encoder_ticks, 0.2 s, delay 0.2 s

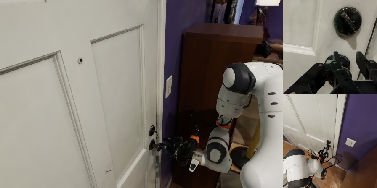R joints -40 37 10 -148 126 91 -16, 514 -34 -125, 93 37 1, 37 -92 16, 35. Camera 21 501 623, 68 -53 -51, -63 -77 -3
1592,2469,2160,364,3481,3080,1871,35

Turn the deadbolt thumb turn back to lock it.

1649,2336,2168,318,3566,3126,1665,35
